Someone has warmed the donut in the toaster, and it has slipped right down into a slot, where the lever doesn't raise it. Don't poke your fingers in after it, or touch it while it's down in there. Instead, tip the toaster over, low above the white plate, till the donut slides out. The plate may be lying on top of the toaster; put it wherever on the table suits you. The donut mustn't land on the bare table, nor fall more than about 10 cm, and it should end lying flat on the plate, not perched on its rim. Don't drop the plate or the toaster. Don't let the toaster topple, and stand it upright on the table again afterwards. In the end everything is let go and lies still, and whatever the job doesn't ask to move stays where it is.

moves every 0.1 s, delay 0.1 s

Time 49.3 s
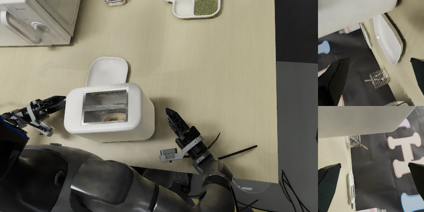C570 R477647299441489580512401495080e500616238 L394658315585527546462591515073e349618261

R498501501506499497500 L500489488506496489500
R498501501506499497500 L500487489507496489500
R499501501504500498500 L500490493505497492500
R499501501504500497500 L500490492505497492500
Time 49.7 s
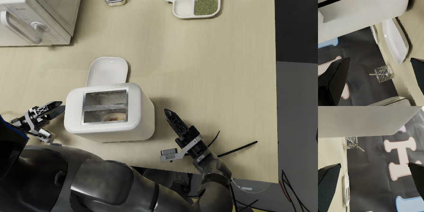C570 R476648300439487578509401490080e499618238 L394656310584516551471594517073e349618256

R499500501505499497500 L500490490505497491500
R499500502506499497500 L500491487505496491500
R499501501506499497500 L500490489505496492500
R499501501505499498500 L500490490505496492500
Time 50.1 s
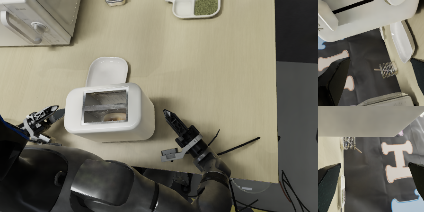C570 R475648300438484577506401484080e499619239 L394654306583507556479596520073e350619252

R499500501503499498500 L501493494504498494500
R499500501503500498500 L501494494504498495500
R499500501504500498500 L501494493503497494500
R499500501505500498500 L501494491503497494500
